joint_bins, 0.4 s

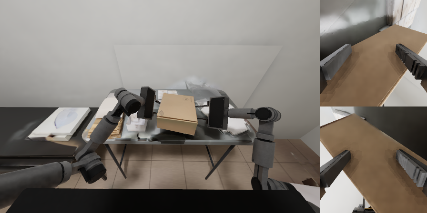R joints 133 -81 -83 -95 40 95 93, 625 -219 137, 64 52 -57, -72 12 -69, 63. L joints -128 -110 131 -92 -4 87 -124, 658 13 141, 56 -44 -70, 74 -11 66, 63. Torso joints 644. Base. Head 0 40. Camera 140 1 590, 76 0 -64, 1 -100 0

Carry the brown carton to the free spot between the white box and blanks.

122 135 134 128 133 127 123 171 129 122 131 141 129 119 127 172 128 128 128 128 128 128
